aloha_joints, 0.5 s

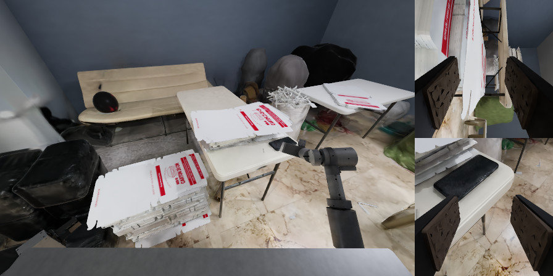R joints 104 -113 -73 -117 -23 75 22, 590 -439 110, 72 -37 -59, -46 -89 0, 44. L joints 85 85 -152 -13 -102 92 52, 352 660 -169, 87 -50 -7, 5 -7 100, 40. Torso joints 109. Base. Camera 80 0 606, 77 0 -63, 0 -100 0
[1.482, 1.483, -2.660, -0.226, -1.780, 1.602, 0.907, 0.51, 1.811, -1.976, -1.267, -2.047, -0.407, 1.302, 0.377, 0.56, 0.109, 0.000, 0.000, 0.000]

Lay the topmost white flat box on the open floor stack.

[1.357, 1.350, -2.694, 0.132, -1.744, 1.596, 1.091, 0.31, 1.826, -1.975, -1.261, -2.059, -0.407, 1.322, 0.367, 0.56, 0.098, 0.000, 0.000, 0.001]
